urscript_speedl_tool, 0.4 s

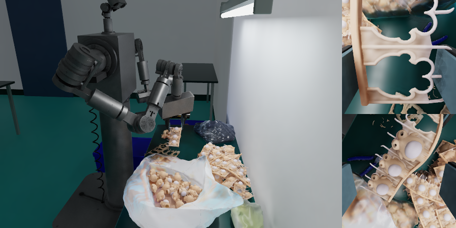R 19 454 1116, -4 95 33, 91 -11 41, 71. L 25 529 1229, 1 72 -69, -100 -1 -3, 56. Camera 715, 0 34 94, 100 0 0

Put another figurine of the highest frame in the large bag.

speedl(in_tool([-0.057, -0.036, -0.002, 0.16, -0.10, -1.48]), a=5) # right
rq_move(38) # right
speedl(in_tool([0.000, 0.000, 0.000, 0.00, 0.00, 0.00]), a=5) # left
rq_move(207) # left
